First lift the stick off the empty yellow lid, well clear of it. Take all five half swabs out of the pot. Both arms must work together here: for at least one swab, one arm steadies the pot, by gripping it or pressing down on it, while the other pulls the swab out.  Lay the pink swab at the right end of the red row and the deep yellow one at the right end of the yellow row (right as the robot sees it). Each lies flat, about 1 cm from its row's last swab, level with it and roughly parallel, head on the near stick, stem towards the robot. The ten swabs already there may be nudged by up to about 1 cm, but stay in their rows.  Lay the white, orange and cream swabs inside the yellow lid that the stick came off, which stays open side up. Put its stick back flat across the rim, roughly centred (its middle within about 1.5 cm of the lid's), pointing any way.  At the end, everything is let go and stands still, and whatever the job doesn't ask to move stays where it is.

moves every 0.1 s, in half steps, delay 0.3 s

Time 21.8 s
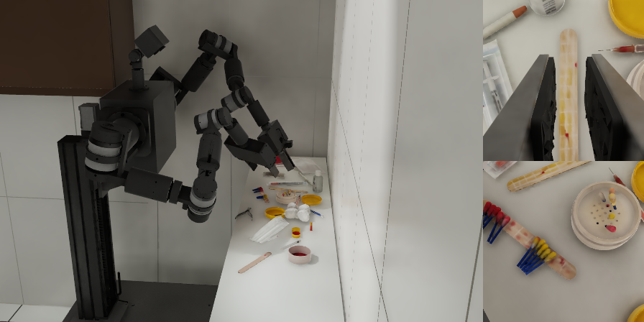C520 R523669696544575550574501433086e476649603 L547676720551585488473503404011e488580787

R553518484512520489500e483534488
R553518481513522485500e478540485
R552520479513522482500e475542485
R547520480513518482500e472542485
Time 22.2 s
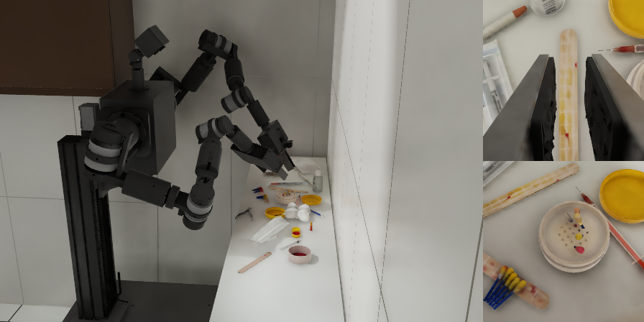C520 R532671694555568549566501425086e473654601 L547676720551585488473503404011e488580787

R537520482512516481500e468544483
R526520484512512481500e465544483
R513522491512508481500e464542482
R502522496509506481500e462540483
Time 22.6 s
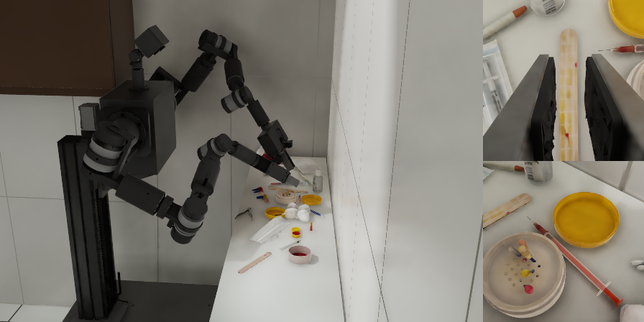C520 R543675690570555545553502415086e468663598 L547676720551585488473503404011e488580787

R490520504508500482500e462538486
R481520509508496485500e462534486
R474524513506496486500e464530487
R470520514505494487500e468526489
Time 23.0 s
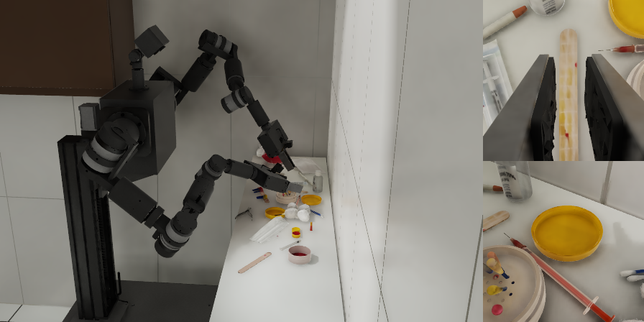C520 R545679689580540545549502413086e460671594 L547676720551585488473503404011e488580787

R468518516505492490500e471522489
R471518516503494494500e476516492
R477514513502494496500e485512495
R486508508e490506495
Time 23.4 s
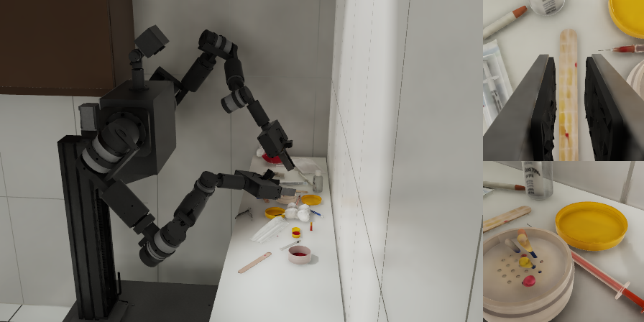C520 R539683692581529551553501415086e453677592 L547676720551585488473503404011e488580787

R496504501e496502498
hold
hold
hold
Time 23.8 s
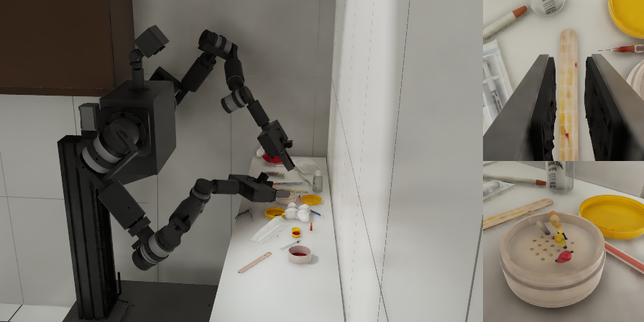C520 R535686695580526554556501417086e450680591 L547676720551585488473503404011e488580787

hold
R512512508e500504511
R532536528e503510533
R530542532e504510537
R512522516e501504518
R501502504
hold
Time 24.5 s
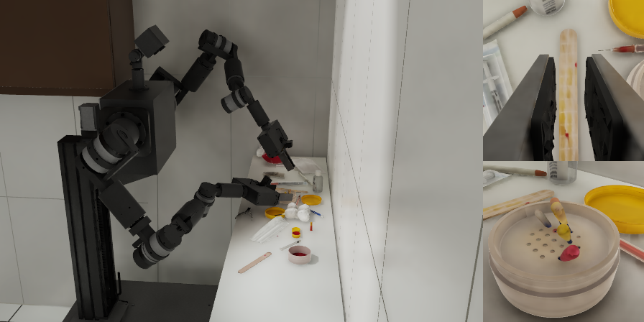C520 R539692699580526554555501417086e450681595 L547676720551585488473503404011e488580787

hold
hold
R501500499500500500493
R503500497500500500493
R502500496500500500486
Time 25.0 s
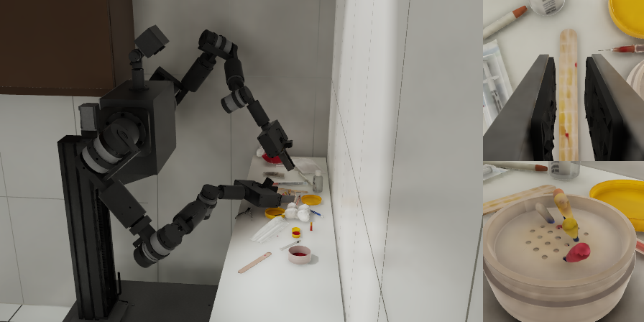C520 R539692699580526554556500417086e450681596 L547676720551585488473503404011e488580787

R500502497500500500486
R500504500500500500486
R500504500500500500489
R500502500500500500492
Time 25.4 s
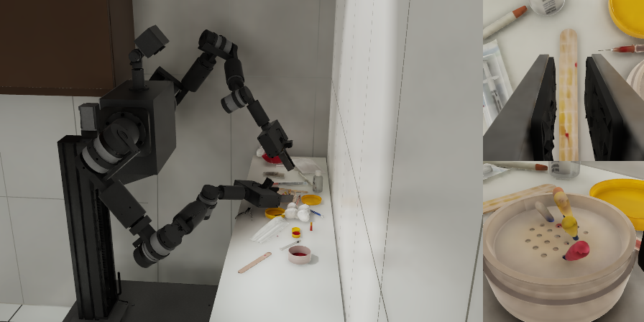C520 R539693699580526554556500417071e450681596 L547676720551585488473503404011e488580787

R500502500500500500493
R500500500500500500493
hold
hold
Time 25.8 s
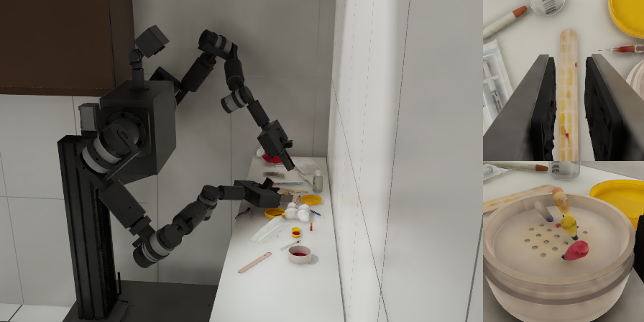C520 R539693699580526554556500417066e450681596 L547676720551585488473503404011e489581787

L500502500499498501500e503502503
L500510500494490508500e508510503
L499520499488478519500e514520503
L496530496483470529500e520530504
L490534493479464536500e524536505
L484536485473460541500e525542507
L480534475471458546500e525548507
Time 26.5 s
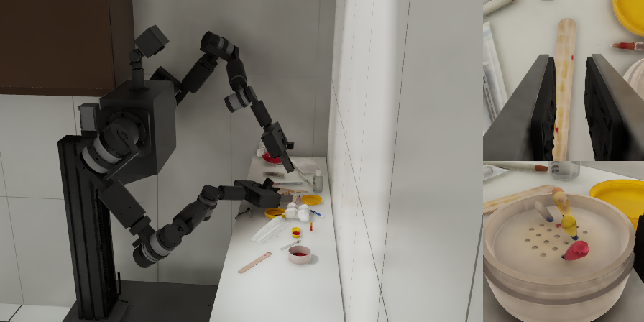C520 R539693699580526554556501417066e450681596 L546680720542590488487493401011e491585787

L476528468470458550500e525554504
L477520461467460550500e524554505
L478510455466464548500e521552505
L485498454467468544500e518550505
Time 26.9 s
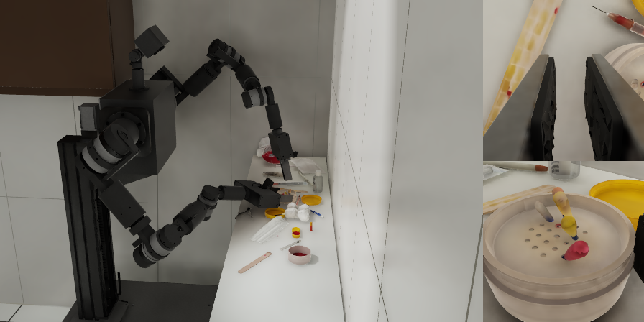C520 R539693699580526554556501417066e450681596 L543686715519596479519476405011e496593788

L492490459470472539500e514548503
L493488466475480532500e511540503
L498488474481486523500e507530502
L501494486488490514500e504516502
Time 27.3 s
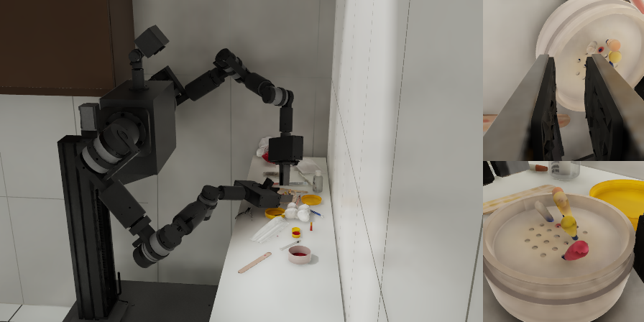C520 R539693699580526554556501417066e450681596 L539687706494590458552467422011e500603789

L502498496496496504500e503506503
L500500500
hold
hold
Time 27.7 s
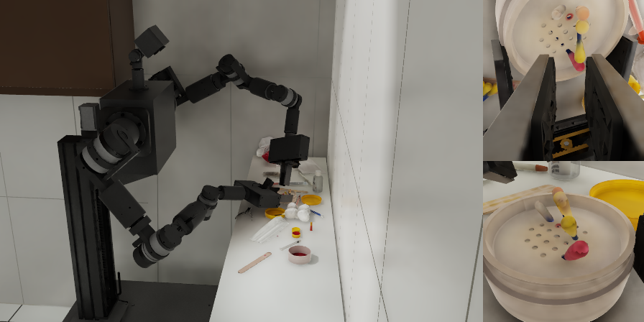C520 R539693699580526554556501417066e450681596 L539685702486583446564466431011e501609789

hold
L497506491e500508492
L497518476e499518476
L497520473e498520472
L496510487e498510486
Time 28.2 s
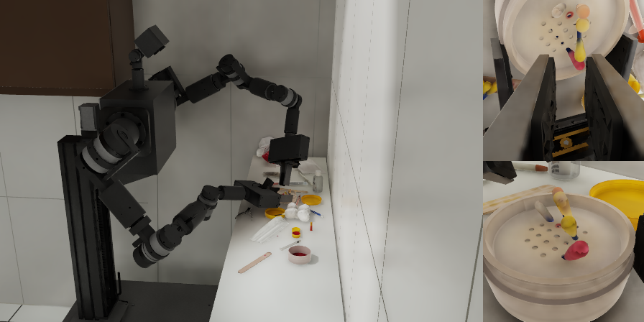C520 R539693699580526554556501417066e450681596 L539685701486583446564466431011e501610789

hold
hold
hold
hold
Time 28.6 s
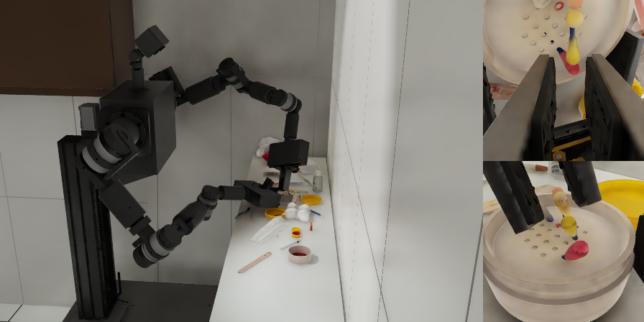C520 R539693699580526554556501417066e450681596 L538688698486583446564466431011e501612786

L500506497
L500510494
L499512493
L500512494
L500506497
hold
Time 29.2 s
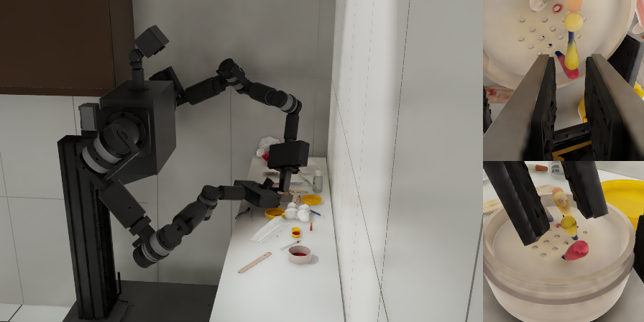C520 R539693699580526554556501417066e450681596 L538689697486583446565466432011e501613785

L500500500500500500495
L500500500500500500495
L500500500500500500495
hold
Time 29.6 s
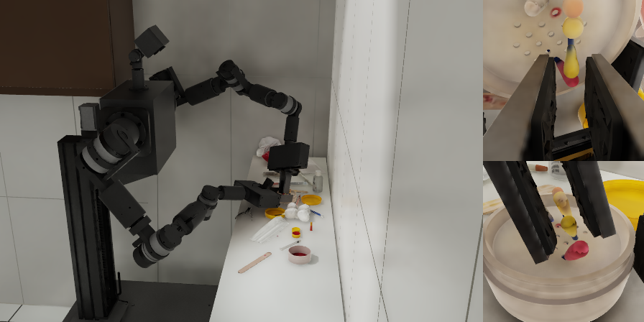C520 R539693699580526554556501417066e450681596 L538690696486583446565466432008e501614785

hold
hold
hold
L500500500500500500506
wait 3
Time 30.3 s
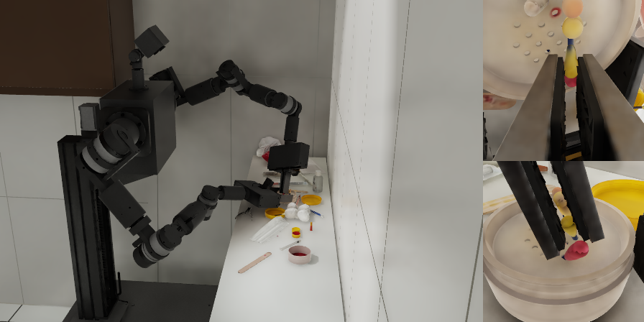C520 R539693699580526554556501417066e450681596 L538690696486583446565466432004e501614785

L497496500
L496494501
L493488501
L492484500
